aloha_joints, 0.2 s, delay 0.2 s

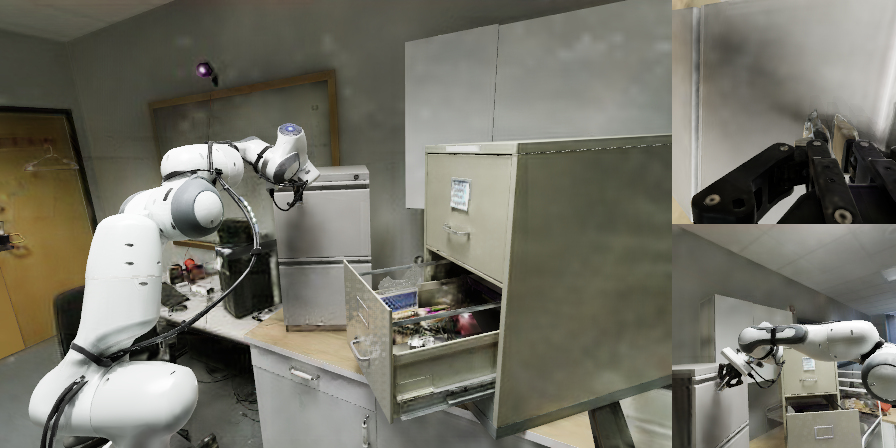R joints 29 21 -21 -73 32 130 53, 778 235 590, 55 42 -72, 58 43 69, 14. Camera -173 -562 784, 81 54 -23, 55 -84 -5
[0.504, 0.364, -0.358, -1.271, 0.555, 2.269, 0.923, 0.16]

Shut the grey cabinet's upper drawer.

[0.516, 0.316, -0.365, -1.336, 0.538, 2.293, 0.932, 0.15]
